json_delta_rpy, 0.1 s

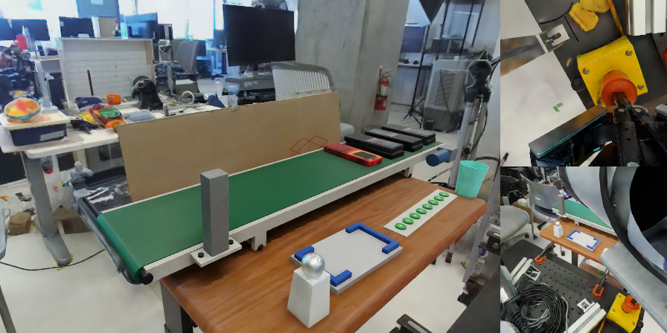R 274 -216 106, -1 -1 -100, 40 92 -1, 1. Camera 251 422 295, 75 -55 -37, -59 -81 2

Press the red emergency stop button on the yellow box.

{"arm": {"position": {"x": 0.2, "y": 0.0, "z": -0.6}, "grip": 0.00}}
